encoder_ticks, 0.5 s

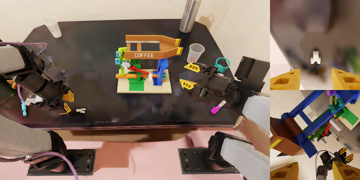R joints -17 55 17 5 -65 97, 255 -172 158, 61 75 -24, -58 23 -78, 39. L joints 20 83 44 -59 19 -67, 193 263 52, 0 -34 -94, 100 -2 0, 34. Camera -81 11 547, 57 -1 -82, -1 -100 0
1850,2672,2241,2107,1313,3149,39,2278,2993,2551,1381,2262,1283,34

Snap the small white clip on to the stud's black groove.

1850,2672,2241,2107,1313,3149,40,2248,3015,2498,1486,2265,1245,24
